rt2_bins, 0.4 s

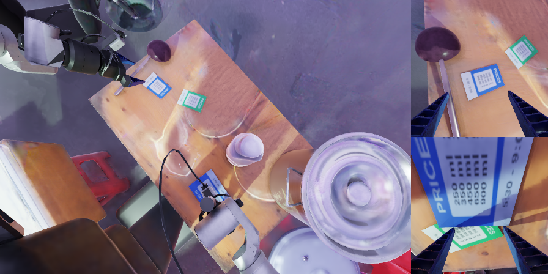R 236 -132 15, -2 -16 -99, 100 -8 0, 81. L 335 498 109, 59 -24 -77, -16 -97 17, 97. Camera 306 74 761, 9 9 -99, 75 -66 1

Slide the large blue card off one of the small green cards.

0 129 134 128 128 128 131 57 128 128 128 128 128 128 13
